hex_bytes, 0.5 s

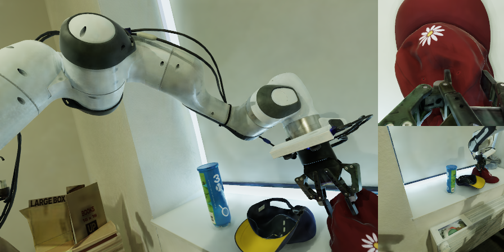R 284 259 481, 1 95 -30, -67 22 71, 42. Camera 354, 1 -2 100, 97 25 0

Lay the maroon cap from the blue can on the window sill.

7FA7FE80180C804803F4E
